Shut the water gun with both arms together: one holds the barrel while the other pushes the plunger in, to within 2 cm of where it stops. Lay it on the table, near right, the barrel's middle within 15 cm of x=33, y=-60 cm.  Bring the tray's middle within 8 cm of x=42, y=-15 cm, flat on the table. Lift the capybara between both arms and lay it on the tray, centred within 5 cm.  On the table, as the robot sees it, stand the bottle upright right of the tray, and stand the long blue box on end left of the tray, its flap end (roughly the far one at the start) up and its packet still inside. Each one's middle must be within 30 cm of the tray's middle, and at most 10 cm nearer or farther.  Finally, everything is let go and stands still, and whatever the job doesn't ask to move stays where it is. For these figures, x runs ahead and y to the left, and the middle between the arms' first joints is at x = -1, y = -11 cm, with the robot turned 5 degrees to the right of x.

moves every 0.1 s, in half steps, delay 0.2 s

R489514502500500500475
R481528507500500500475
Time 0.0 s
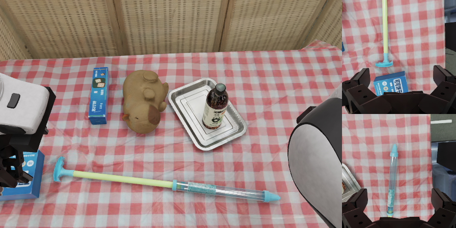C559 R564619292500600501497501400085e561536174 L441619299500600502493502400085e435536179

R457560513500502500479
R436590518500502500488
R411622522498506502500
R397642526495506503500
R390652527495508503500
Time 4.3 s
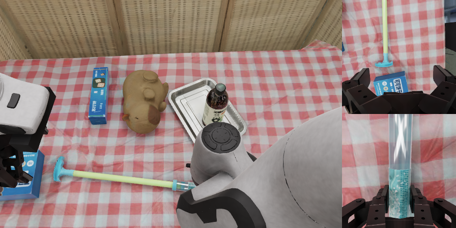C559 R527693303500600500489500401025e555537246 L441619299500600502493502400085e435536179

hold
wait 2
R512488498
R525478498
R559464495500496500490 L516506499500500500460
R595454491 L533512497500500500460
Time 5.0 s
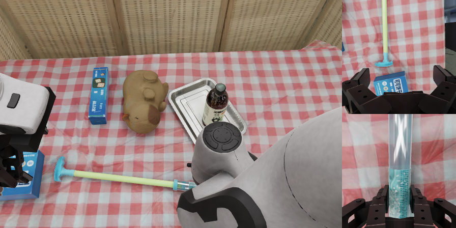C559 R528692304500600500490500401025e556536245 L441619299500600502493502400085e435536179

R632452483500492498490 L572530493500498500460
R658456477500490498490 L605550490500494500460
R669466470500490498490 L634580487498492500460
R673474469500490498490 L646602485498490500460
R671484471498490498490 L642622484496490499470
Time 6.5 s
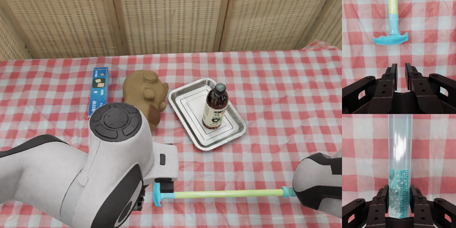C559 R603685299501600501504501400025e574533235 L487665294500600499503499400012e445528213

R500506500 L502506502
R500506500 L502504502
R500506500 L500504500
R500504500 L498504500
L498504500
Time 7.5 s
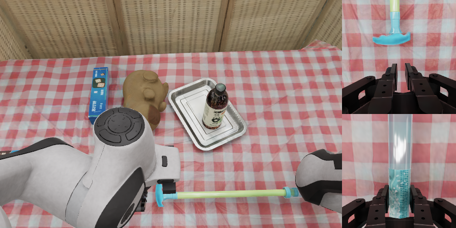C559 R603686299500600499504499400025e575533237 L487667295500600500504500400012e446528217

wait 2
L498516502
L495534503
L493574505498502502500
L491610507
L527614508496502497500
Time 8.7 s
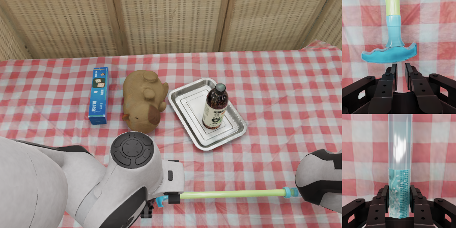C559 R603686299500600499504499400025e575533237 L495686295503600501502501400012e451533241

R496500499 L668506515498498486500
R496500499 L668506513498498486500
R496500499 L666508514498498486500
R496500499 L666510514498500486500
R496500499 L660510515498500486500
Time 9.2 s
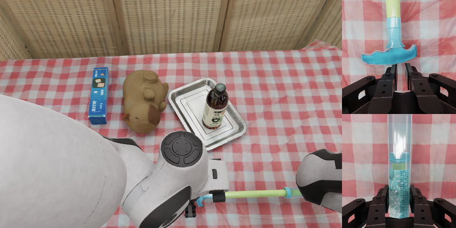C559 R604686299500600500504500400025e575533237 L524686296512599501502500400012e458538250

R496500499 L651512516500500488500
R496500499 L621514517499500492500
R496500499 L593514515499500494500
R496500499 L556514515
L530514515
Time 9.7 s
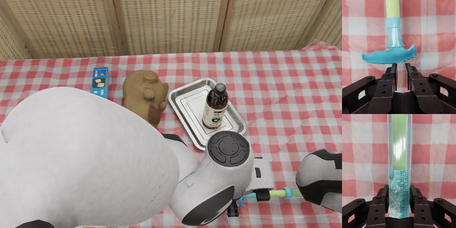C559 R604686299500600499504499400025e575533237 L548686296520598500501500400012e466544256

L514512514
L510510514
L508506511
L507504509
L505502505
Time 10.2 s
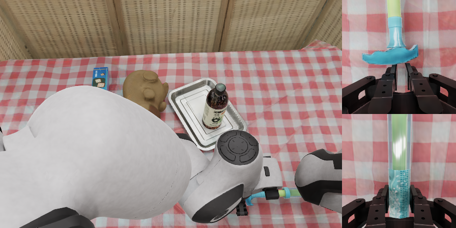C559 R603686299500600499504499400025e575533237 L551687297521598500502500400012e468546258

hold
hold
hold
hold
hold
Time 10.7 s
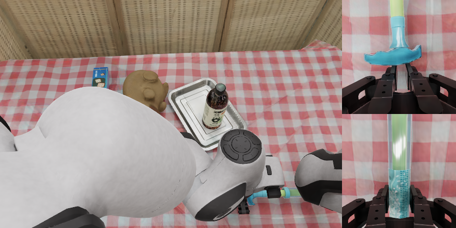C559 R603686299500600499504499400025e575533237 L552688298521598500501500400012e469547258

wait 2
L482490499
L466480499
R502512500 L431456501500502500540
R504526503 L397430500500506500540
R503536505 L368404515500518500540
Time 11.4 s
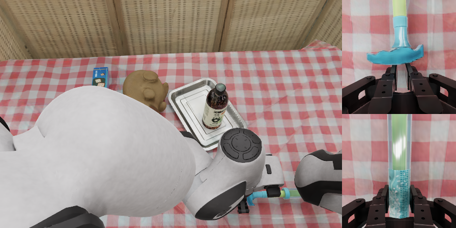C559 R603687298500600499504499400025e575534237 L551687299521598500502500400015e466545256

R503546505 L349386533500528500537
R505542505500498500530 L348388563500540500528
R505532507500498500530 L355398584502548498518
R507522509500498500529 L372418603500554498509
R506516511500498500521 L395432615499558496500
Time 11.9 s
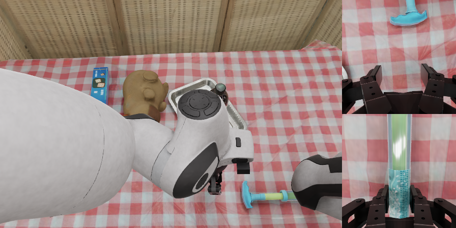C559 R602691298500600499504499400034e576535239 L529669310521598495487498401062e453537250

R508494511500498500511 L419446627495562493500
R508476511 L431456639493564491500
R502430514 L441472653493564491500
R494388515 L446486661492566489500
R468352535500498500505 L453498669490566488500
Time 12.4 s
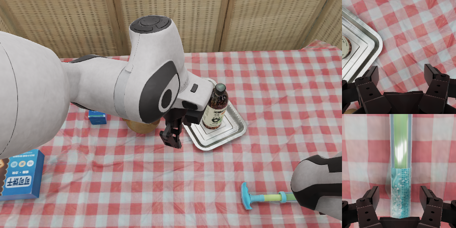C559 R603689299500600500504500400055e575534237 L509655335518598488454498411062e445538254

R443332554500500500505 L456504673490566488500
R409342577 L459510680490566488500
R388362589 L463514678492564489500
R415412565 L482516635494548489500
R416428570 L490518626494544489500
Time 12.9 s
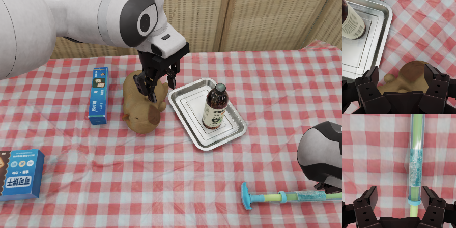C559 R593663310500600501505501400060e566529223 L496653365513596477423495436062e441553274

R451462543 L495516594496538489500
R437452563496504501500 L497508597498536489500
R456466548 L492508590497534491500
R468478535 L490510573499528492500
R451466553494504501500 L478518588510530487500
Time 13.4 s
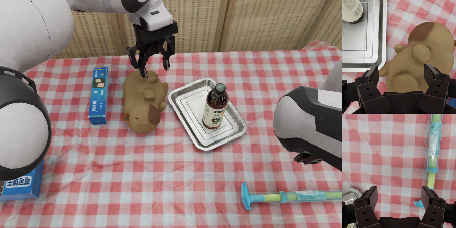C559 R579651321501600502506502400060e562528219 L492655381509595470411495454062e445575289

R463476543493504503500 L478514575512526488500
R470482536494502501500 L483512554510518489500e540614518
R486496522494502501500 L493510531506512491500
R496504510494504501500 L501506518504510490500
R501506506494504501500 L504502511504508490500
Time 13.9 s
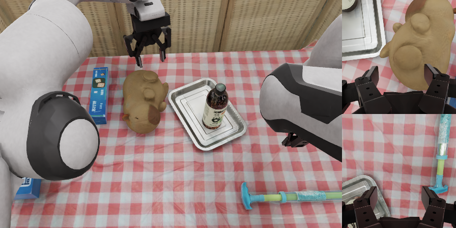C559 R573646326501600502506502400060e561528220 L489657391508596473407497464062e453594294

R501506504494504501500 L503500509503508492500
R503504507 L501498506501508492500
R503502507 L501500504501506494500
R503500505
hold
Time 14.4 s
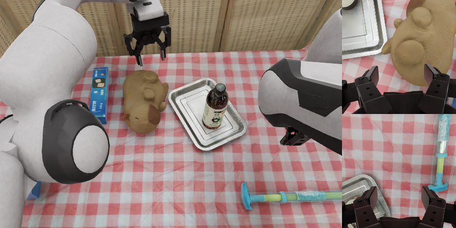C559 R573647327500600500504500400060e562529222 L489657393509596474406500467062e455599294

R504498499
R505498497
R505498497
R505498497
R503498496
R503498496
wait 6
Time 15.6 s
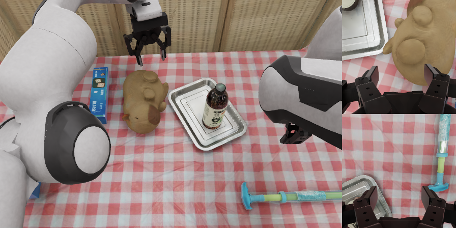C559 R573647328500600499504499400060e562529223 L490657393510596474405501467062e454600295

hold
R489492506 L481502503500492502500
R479484515 L464508508502484502500
R456466537 L437514516504472503500
R434450558 L418520521506462503500e408402493
R407440584 L404520517503456505500
R390440604 L403520509501454504500
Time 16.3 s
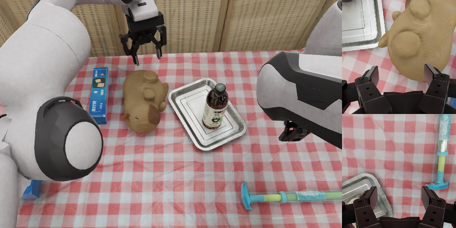C559 R570643330501600500504500400060e562529224 L483660397511597477409501459062e449596295

R379460620 L424518504502460502500
R374480630 L447516502502466502500
R385504623 L474510498500476500500
R396520617495500503500 L494504497500484498500
R422526595495502503500 L505502497500488498500
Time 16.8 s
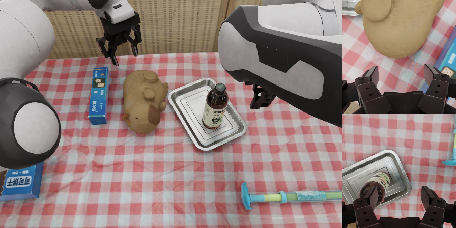C559 R549631346502600502505502400060e561531231 L467663399512597481419499441062e438588294

R443524576495502503500 L506500499502490498500
R465518551 L504500501502492498500
R478512535 L502500502503492496500
R484510524 L500500500500494498500
R485508518
